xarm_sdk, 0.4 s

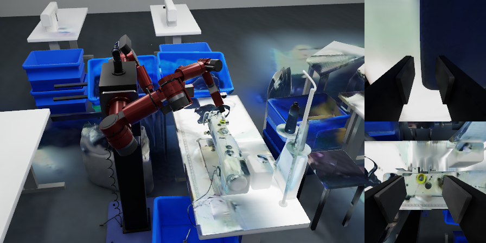R 518 -151 331, 40 0 -91, 0 -100 0, 49. L 399 418 15, 4 0 -100, 100 6 4, 27. Camera 116 -1555 1228, 11 82 -56, 99 -14 0
right.set_servo_cartesian([518.2, -151.1, 331.4, -179.8, -23.9, 0.1])
right.set_gripper_position(529)
left.set_servo_cartesian([399.5, 417.7, 15.5, 177.9, 0.2, 93.7])
left.set_gripper_position(295)

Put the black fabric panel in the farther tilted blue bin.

right.set_servo_cartesian([518.3, -151.1, 331.4, -179.8, -23.8, 0.0])
right.set_gripper_position(524)
left.set_servo_cartesian([399.5, 417.7, 13.6, 177.9, 0.3, 93.8])
left.set_gripper_position(284)
